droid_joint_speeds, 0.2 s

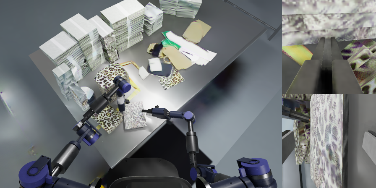R joints 112 -103 -66 -73 47 78 -6, 499 -12 52, 24 88 -42, 7 -44 -89, 71. L joints 33 93 -55 -53 -40 109 33, 529 158 43, -21 -3 -98, -97 -15 21, 0. Camera 3 47 1310, 46 -2 -89, -1 -100 2

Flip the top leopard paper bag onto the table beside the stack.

[0.00, 0.04, -0.23, 0.11, 0.09, -0.20, 0.08, 0.22, 0.00, 0.00, 0.00, 0.00, 0.00, 0.00, 0.00, 1.00]
